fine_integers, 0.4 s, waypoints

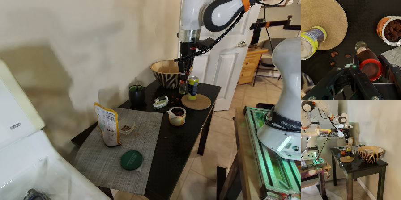R 420 -118 217, 2 -1 -100, 21 98 -1, 38. Camera 286 591 508, 37 -77 -52, -91 -41 -4
41951,-11786,21700,3289,31048,-178,3797

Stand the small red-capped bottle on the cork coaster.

33455,-21058,18919,2706,31319,-51,29
